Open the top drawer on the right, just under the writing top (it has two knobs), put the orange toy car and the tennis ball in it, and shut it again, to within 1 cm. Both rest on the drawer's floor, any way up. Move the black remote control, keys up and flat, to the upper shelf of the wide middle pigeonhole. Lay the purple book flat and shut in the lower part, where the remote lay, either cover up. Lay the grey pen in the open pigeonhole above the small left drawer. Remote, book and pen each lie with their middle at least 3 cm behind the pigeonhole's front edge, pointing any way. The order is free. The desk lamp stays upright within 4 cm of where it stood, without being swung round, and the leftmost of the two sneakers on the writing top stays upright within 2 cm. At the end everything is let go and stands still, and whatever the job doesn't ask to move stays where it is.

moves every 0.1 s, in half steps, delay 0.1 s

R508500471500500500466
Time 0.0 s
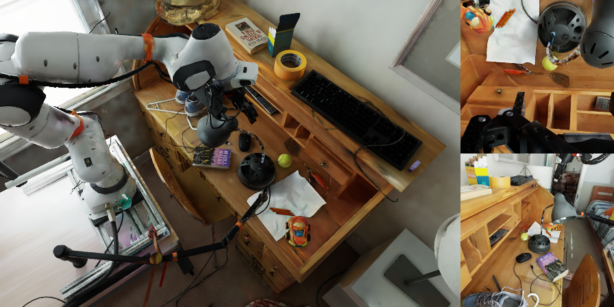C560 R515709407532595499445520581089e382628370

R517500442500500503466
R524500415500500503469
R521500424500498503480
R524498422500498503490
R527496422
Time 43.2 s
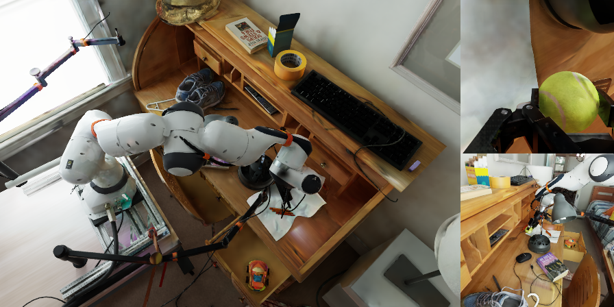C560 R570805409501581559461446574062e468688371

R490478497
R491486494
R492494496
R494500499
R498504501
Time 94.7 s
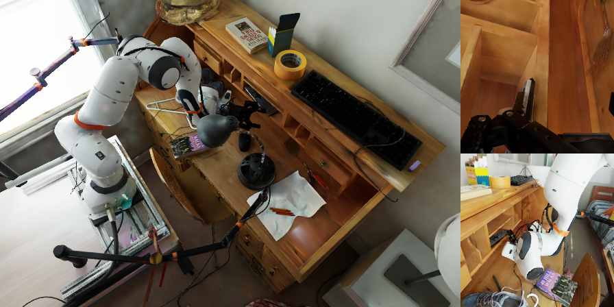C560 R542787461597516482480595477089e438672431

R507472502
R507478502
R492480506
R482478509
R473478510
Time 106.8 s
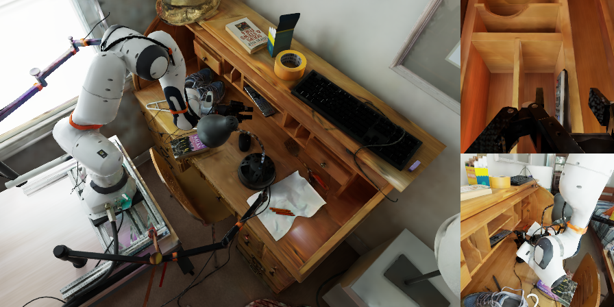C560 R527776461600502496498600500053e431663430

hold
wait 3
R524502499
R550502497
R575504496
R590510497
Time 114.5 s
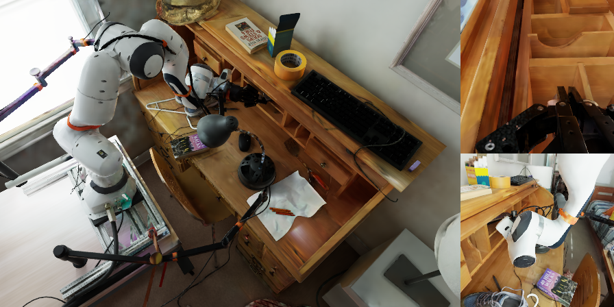C560 R540752459594498466503600502009e429658427

R525524504494504505492
R520524500494504505492
R517522500494504505492
R516522498492504503492
R516522498494504502491
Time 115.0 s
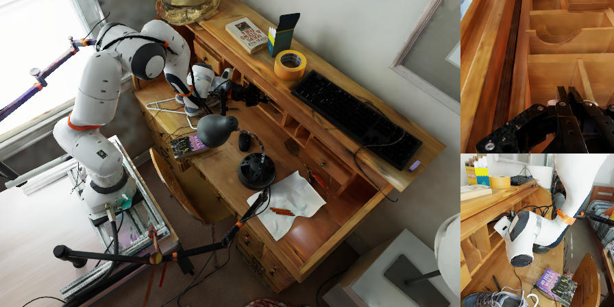C560 R541752460594499466502600502009e430659427

R514520499495504504492
R510516500
R504508502
hold
R497496502
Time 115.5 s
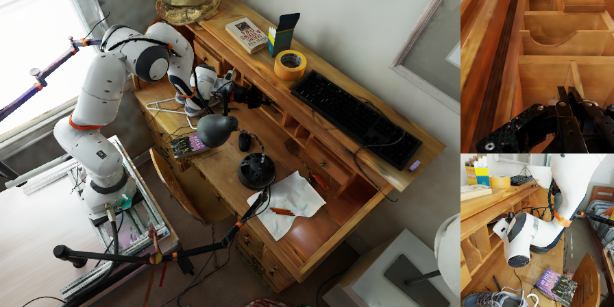C560 R544755459593499464500600499009e432661428

R496496501
R496496498
R498496497
R498494497
R498496497
R498496497
R498496497
R498496497
R496496498500500497540
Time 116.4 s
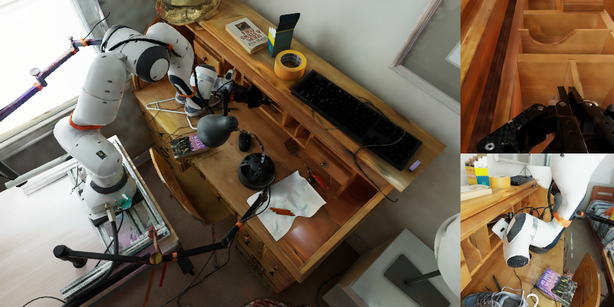C560 R544755460593500464500600499009e432662428

R496496498500500497540
R496496498500500497540
R496496498500500500538
R496498498500500500528
R496498498500498500518
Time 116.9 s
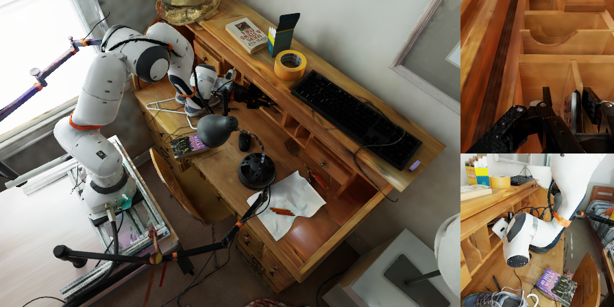C560 R544755460593499464501600499049e432661428

R496500498500498500508
R497502500
hold
hold
hold
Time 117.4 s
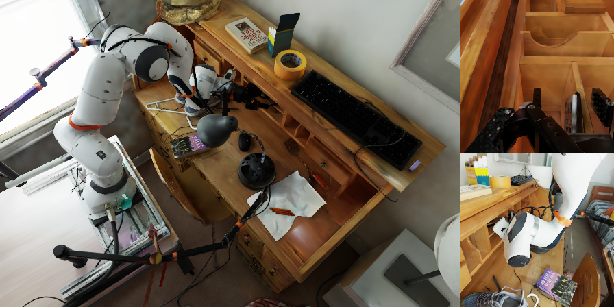C560 R543755459593500464500600499058e431661427

hold
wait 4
R472500509507494500500
R442498513514490499500
R415496516520486500500
R427492512516488501500
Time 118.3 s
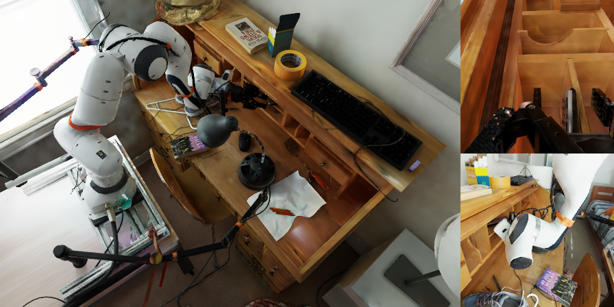C560 R538756461594501467500600505058e430659427

R423488510521486504500
R420490510527482510500
R433492508524484509500
R430496510529480516482
R428498511534478519482
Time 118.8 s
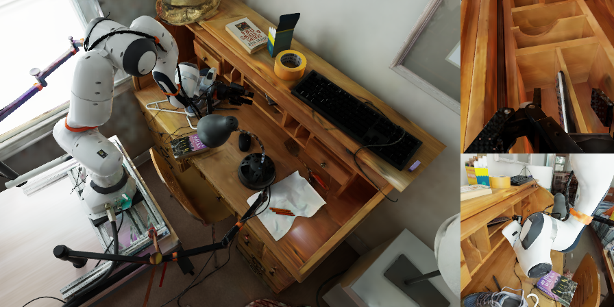C560 R524755464597509477496598520055e423650422

R425502514539476526486
R425500514540476527500
R428498511542476529500
R433496510542476529500
R437498510542476529500
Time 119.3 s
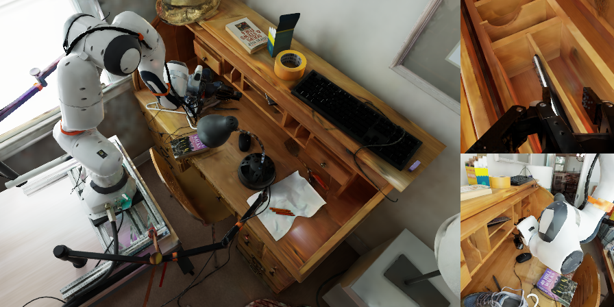C560 R510757469596527497477588542040e416641412

R440498510542476529500
R443498510540476530500
R444500512540478530500
R446502515540478530500
R449504518540480530500
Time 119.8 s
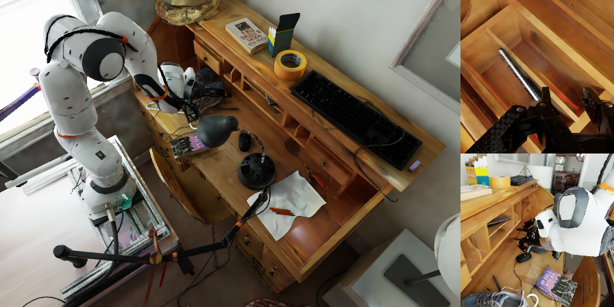C560 R498759472588542522454568557040e410635402

R453512520540482533500
R458518524538484534500
R467530530538488537500
R474540535537492540500
R487558542531498542500
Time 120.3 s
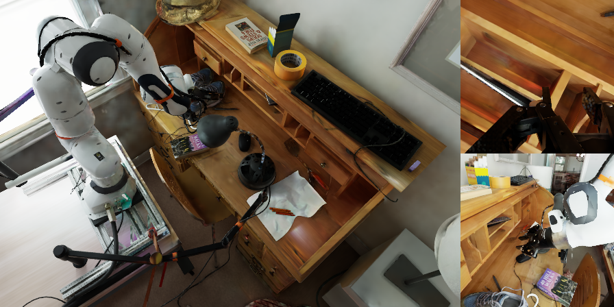C560 R488763476574551543435540564040e409633399

R501576552526502545500
R513570548518502537500
R528582551511506534500
R538590551505510534500
R544596555504512535500e612570549
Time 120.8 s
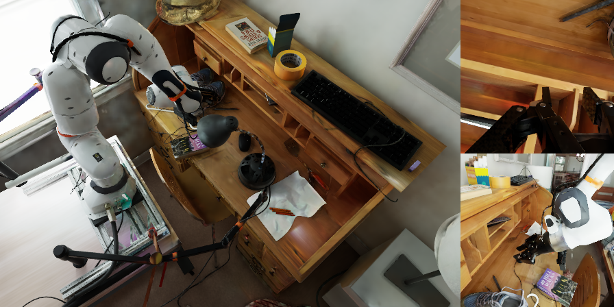C560 R487773482563560549430517570040e417638404

R550604557502514536500e624580542
R556608555500516537500
R557606552500518537500
R548588547499514528500
R539578546498510524500e592580513
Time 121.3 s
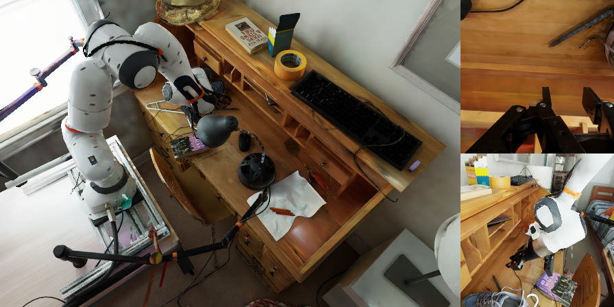C560 R493788488555571545435503576040e432648410

R536568541497508522500e584574505
R534560535498508521500
R536552528497506520500
R530546527498504517500
R525538526498504514500
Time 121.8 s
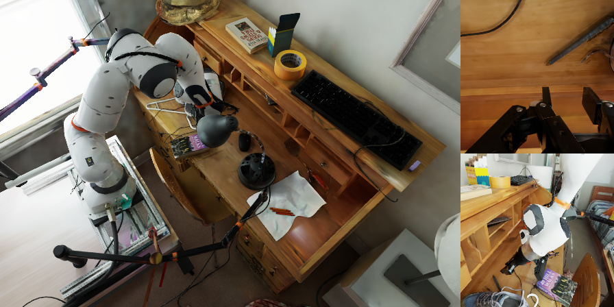C560 R496797492549576542439497579040e441656412

R524534522498504511500
R524532519497502510500
R525532516497502510500
R525532514497502510500
R524528512498502507500
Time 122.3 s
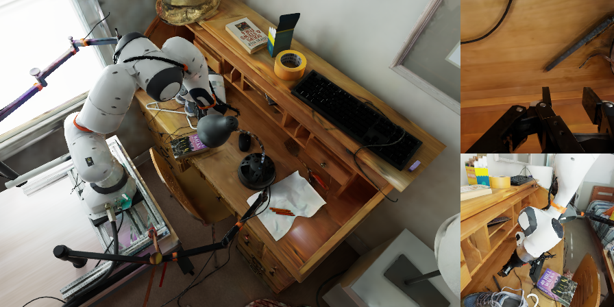C560 R497800494547579541441493580040e444660413

R520524510496500505500
R517520510
R516516508
R516514508
R516512508
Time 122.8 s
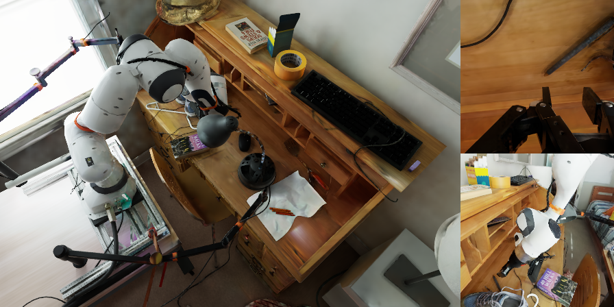C560 R498802495546579540441493581040e446663414

R513512508
R508510507
R502506506
hold
Re504500492
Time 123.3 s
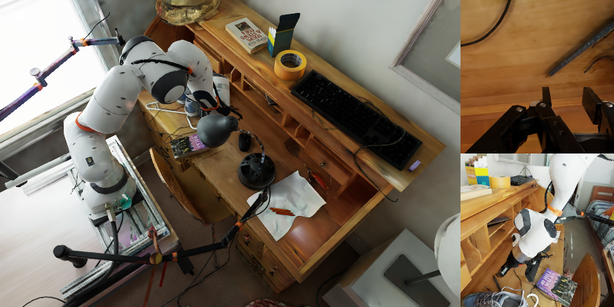C560 R500804496545580540441493580040e447665414

R500496497e503498490
R499496496
R499496496
R499496496
R499496496
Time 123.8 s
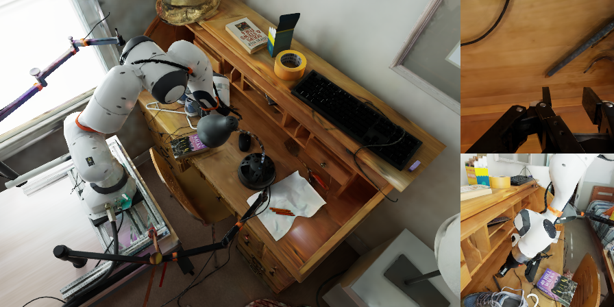C560 R500804496545580539441493580040e447665414

R499498496
R498498497
R498500497
hold
hold
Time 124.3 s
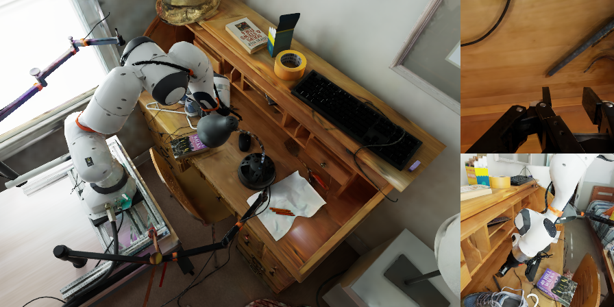C560 R500804496544581540441493580040e447665414

hold
hold
hold
hold
hold
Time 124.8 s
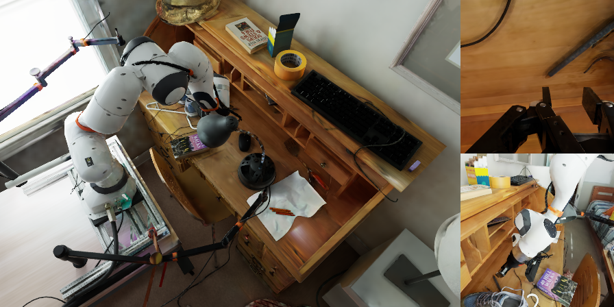C560 R500804496544580540441493580040e447665414

hold
R509522508495498494500
R518542517493494488500
R514546519492494489500
R515558524492494489500
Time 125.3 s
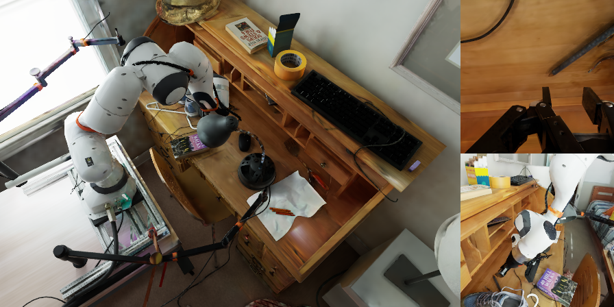C560 R501806496548579538440498580040e448666415

R518560527492494489500
R523558528493494490500
R522554526491496492500
R520542523494496495500
R517536520495498496500
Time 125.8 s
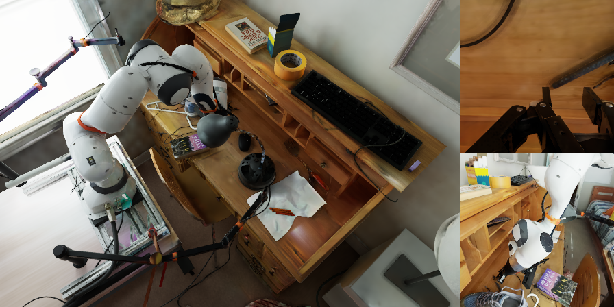C560 R503813499551578536438505578040e449671419

R519532518
R518530517e511534514
R516532515e511536512
R516532515
R515534516
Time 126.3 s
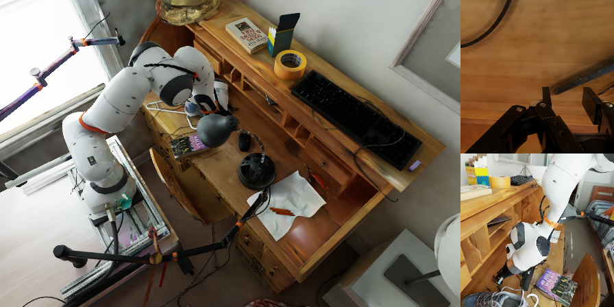C560 R505816500552578535438507578040e450675420

R512528516
R510524513
R508520511
R506518511
R504516509
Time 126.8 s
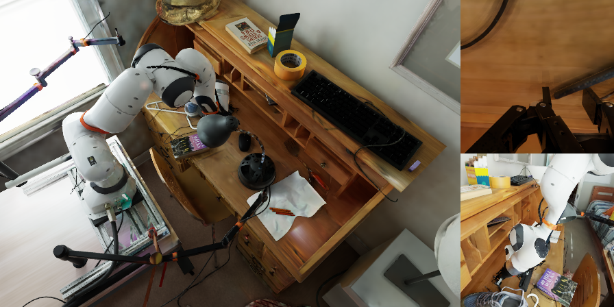C560 R506818500552578535438507578040e450677421

R504516509
R503514508
R502510506
R499506506
R497506502
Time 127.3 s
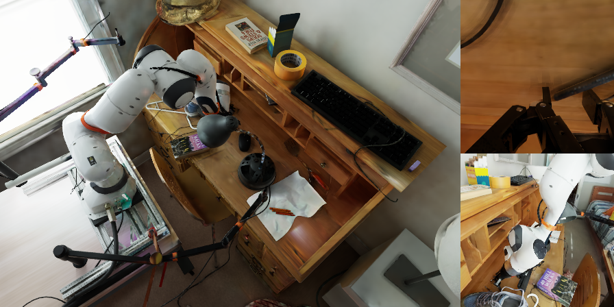C560 R507819502553577535438507578040e451678421

R494506499
R494506499
R493506498
R493506498
R493506498
R493506498
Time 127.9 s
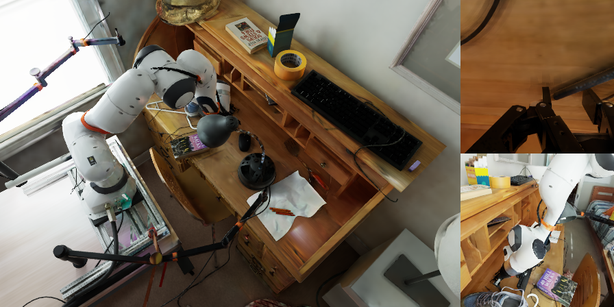C560 R507819502553577535438507578040e451679421

R493506498
R493506498
R493506498
R493506498501500502460
R493506498501500502460
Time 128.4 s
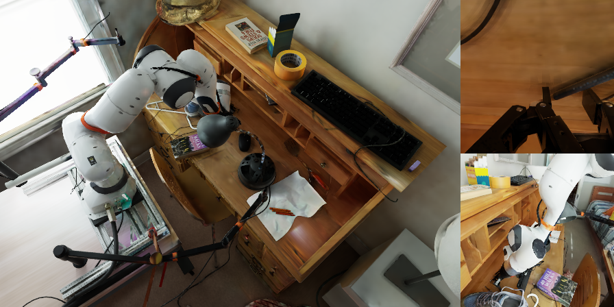C560 R507819502552578536437507577038e451679422

R495506496501500502462
R503506490500502500473
R505506486500502500483
R509504486500502500491
R509504486500502500491
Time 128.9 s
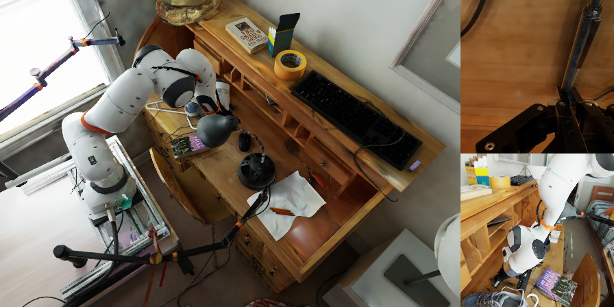C560 R505819503551578536436506577009e450679422

R509504486500502500491
R509504486
R509504486
R509504486
R509504486
R526502488500508500491
R543500490500512500491
R557498492500516500491
R563496500499516498491
R500500500500500500491
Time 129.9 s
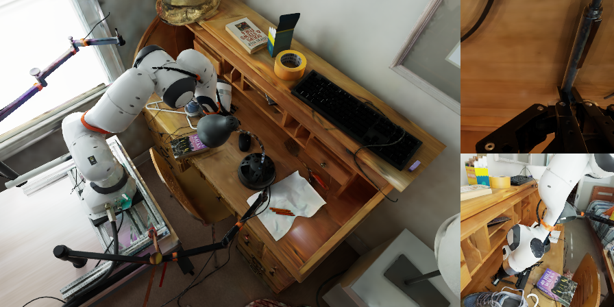C560 R509819502552578534440505580009e451679422

R500500500500500500491
R488500501
R488500501
R488500501
R488494501
R488486501
R505486504501502502491
R525486506502508499491
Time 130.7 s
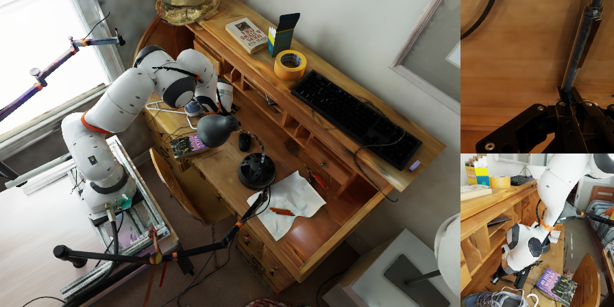C560 R510819502552578533440506580009e451680423

R543486510502512499492
R561486514502514496491
R554488515502510496492
R541492514500506497491
R500500500500500500491
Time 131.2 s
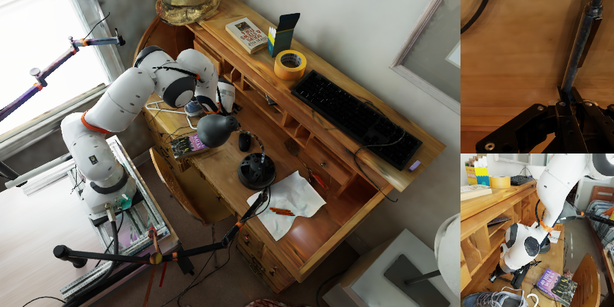C560 R513819502554579531445505583009e450681424

hold
hold
hold
R497500500500500500529
R497500500500500500529
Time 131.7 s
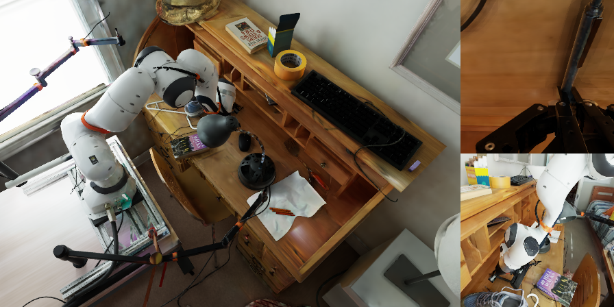C560 R514819502554578531445505583009e450681424

R496500498500500500528
R497500500500500500518
R497500500500500500508
hold
hold
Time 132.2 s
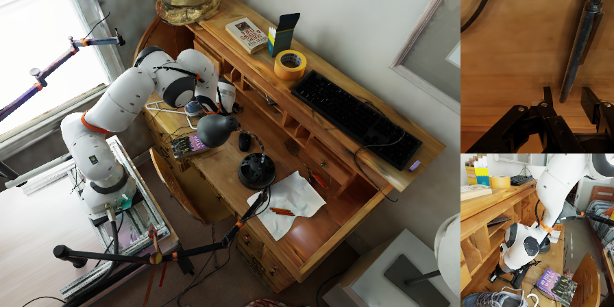C560 R513819502554579531445505583038e450680424

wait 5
R480484487499500498500
R462468473496500498500
R444466459495500496500
R440464450494502495500
R449462448494504492500
R470462460498504491500
